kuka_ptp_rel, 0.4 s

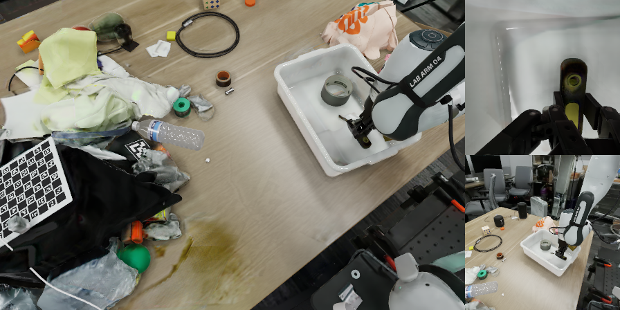R joints -5 31 -2 -144 4 176 1, 436 -53 19, 0 0 -100, 19 98 0, 26. Camera 245 499 794, 38 -25 -89, -55 -84 0

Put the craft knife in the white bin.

PTP_REL {A1 0.04, A2 -0.02, A3 -0.04, A4 0.01, A5 0.09, A6 -0.11, A7 -0.03}
GRIP(41.6)
